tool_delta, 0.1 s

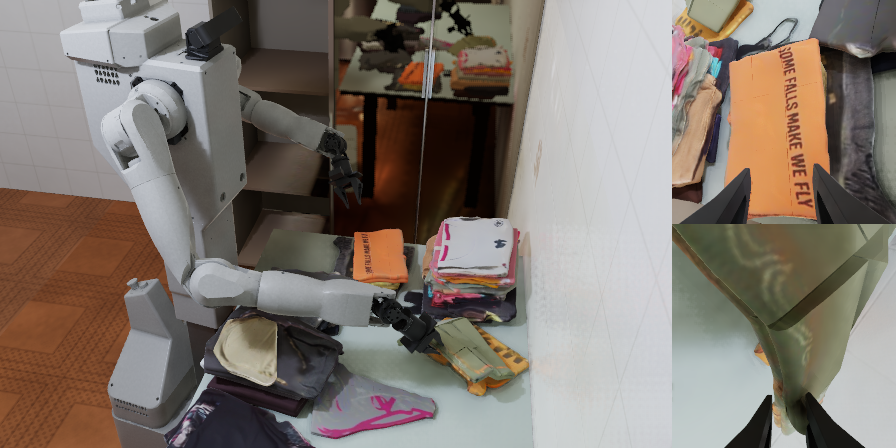R 270 1270 1280, 68 73 8, 64 -65 42, 19. L 56 1190 1857, 28 65 -71, -90 44 5, 38. Camera 1389, 0 56 83, 100 0 0

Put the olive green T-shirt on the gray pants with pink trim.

R491477479499502498481 L500500500500500500501
